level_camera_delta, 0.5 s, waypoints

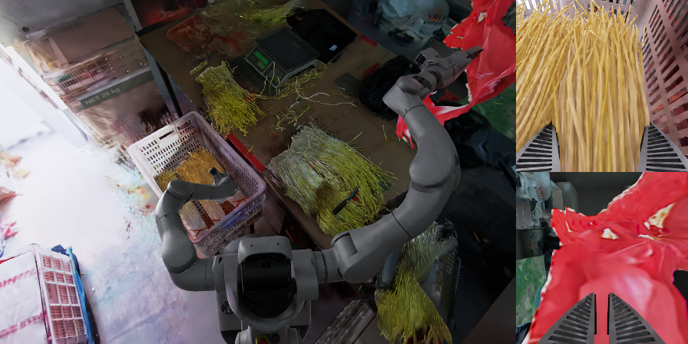R 740 634 780, 83 4 55, 6 -100 -2, 16. L -243 1421 680, -30 82 49, 73 -13 67, 115. Camera 1179, -1 89 46, 100 1 0

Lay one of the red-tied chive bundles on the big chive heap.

R500500500500500500497 L501500501500500500456
